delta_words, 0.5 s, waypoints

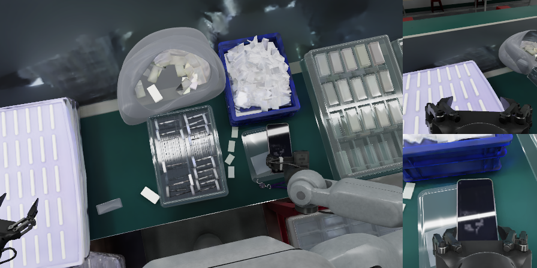R 267 1215 175, -2 91 42, 100 -1 7, 78. L -484 997 27, 11 57 81, 99 1 -15, 89. Camera 1231, 0 98 20, 100 0 0

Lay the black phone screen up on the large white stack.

R right 23 up 97 away 3 ccw 18 close 16 L right 72 down 5 away 6 tipnear 9 cw 11 tipright 4
